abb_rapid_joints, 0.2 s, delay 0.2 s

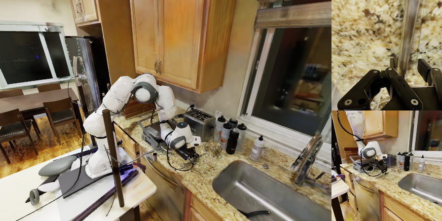R joints -48 39 9 -130 -30 188 -6, 491 -303 271, 32 -8 -94, 11 99 -5, 39. Camera -226 -831 1089, 58 69 -44, 76 -65 0
MoveAbsJ [-48.5,39.4,9.4,-129.8,-29.8,187.5,-5.8], vmax, fine, tool0;
g_MoveTo 39.3;

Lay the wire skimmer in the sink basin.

MoveAbsJ [-47.1,42.9,8.3,-126.6,-29.8,188.7,-6.1], vmax, fine, tool0;
g_MoveTo 35.4;
